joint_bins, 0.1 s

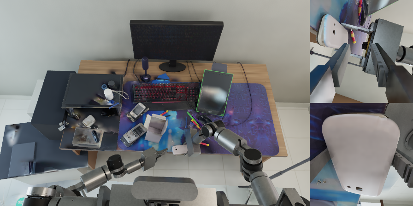R joints 151 -93 -12 29 -79 52 110, 410 -137 15, -2 28 -96, -99 -13 -1, 62. L joints -90 -94 143 -70 -133 6 37, 368 -16 91, 51 -83 -22, 25 -10 96, 22. Camera -44 12 1402, 48 3 -87, 4 -100 -1

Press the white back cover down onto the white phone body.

128 128 128 128 128 128 128 193 124 130 136 127 131 120 132 67
